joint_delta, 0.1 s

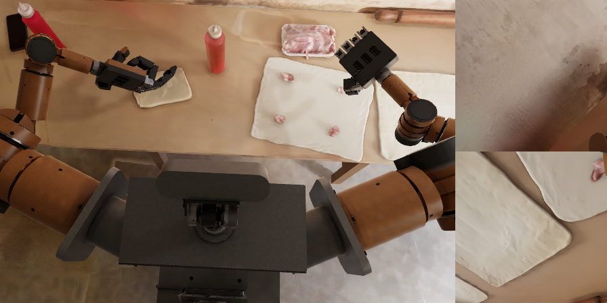R joints 99 -39 51 110 -40 -32 -121, 491 -429 131, 13 -38 -92, -99 -1 -14, 61, tips -95 -71 151, -110 -133 154, -87 -153 151, -38 -90 42, -19 -109 35. L joints -92 -57 -116 107 -95 -95 -24, 504 294 148, 99 -5 -16, -5 -100 2, 127, tips -93 56 162, -162 190 136, -137 211 134, -37 90 43, -19 109 34. Camera -147 -21 1189, 30 1 -95, 5 -100 1

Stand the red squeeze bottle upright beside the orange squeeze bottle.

R500500500500500500500499t500500500i500500500m500500500r500500501l500500500 L571546409473428464546499t500501500i500500500r500500500l500500500
